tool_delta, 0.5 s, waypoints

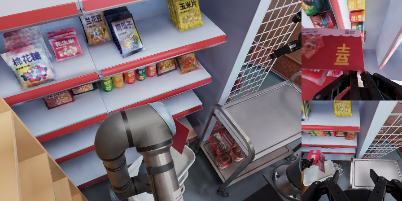R 502 549 655, -23 87 44, 89 0 45, 88. L 69 922 577, 25 21 94, 3 -98 21, 13. Camera 1024, 1 79 61, 100 -1 0

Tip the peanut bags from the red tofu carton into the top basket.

L487489489495481528487
